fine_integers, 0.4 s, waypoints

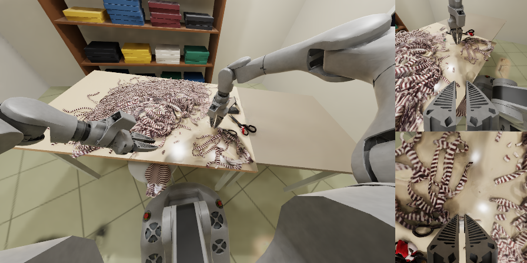R 539 -221 17, 0 0 -100, 70 71 0, 15. L 359 123 125, 26 -59 -77, -91 -40 0, 29. Base. Head -10 51. Camera 47 13 592, 61 -16 -77, -15 -98 9
53856,-22142,1711,-11924,-29039,-9,1517,35865,12286,12473,22158,-14431,8044,2931,0,0,0,-1800,8955

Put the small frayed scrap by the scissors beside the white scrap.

53690,-22219,1779,-11857,-29028,63,1288,35864,12286,12495,22166,-14425,8054,2994,0,0,0,-1800,8938
